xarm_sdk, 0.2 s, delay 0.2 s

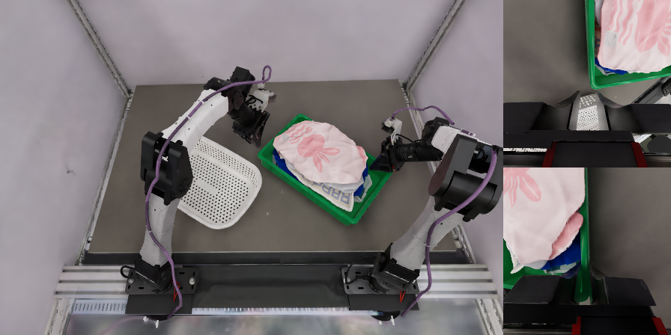R 355 -354 42, 35 68 -65, 70 -65 -30, 12. L 409 38 115, 12 -45 -88, -64 -71 28, 32. Camera -110 18 860, 49 3 -87, 0 -100 -4
right.set_servo_cartesian([355.1, -354.4, 41.9, -155.0, -44.2, 29.1])
right.set_gripper_position(121)
left.set_servo_cartesian([408.7, 37.6, 114.9, 162.6, -22.2, -35.4])
left.set_gripper_position(316)

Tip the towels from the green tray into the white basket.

right.set_servo_cartesian([355.9, -357.3, 41.8, -157.0, -43.9, 30.7])
right.set_gripper_position(0)
left.set_servo_cartesian([401.6, 29.6, 98.0, 162.6, -22.4, -34.4])
left.set_gripper_position(306)
